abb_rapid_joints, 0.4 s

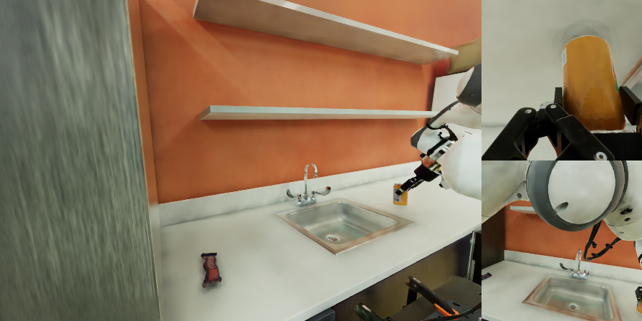R joints -72 51 21 -81 30 139 -92, 513 -597 87, 59 11 -80, -15 99 3, 57. Camera -51 478 407, 92 -37 -14, -38 -92 -4
MoveAbsJ [-72.5,50.7,21.0,-81.0,29.8,139.0,-92.1], vmax, fine, tool0;
g_MoveTo 57.0;

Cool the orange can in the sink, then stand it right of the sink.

MoveAbsJ [-73.2,55.0,22.9,-78.1,31.4,141.7,-95.2], vmax, fine, tool0;
g_MoveTo 16.6;
